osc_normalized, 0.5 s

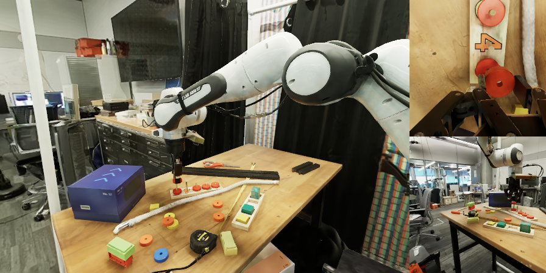R 724 66 78, -1 0 -100, -89 46 1, 35. Camera 115 474 432, 71 -66 -25, -68 -73 -3

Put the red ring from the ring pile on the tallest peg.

[0.000, 0.001, 0.000, 0.000, 0.000, 0.000, 0.99]
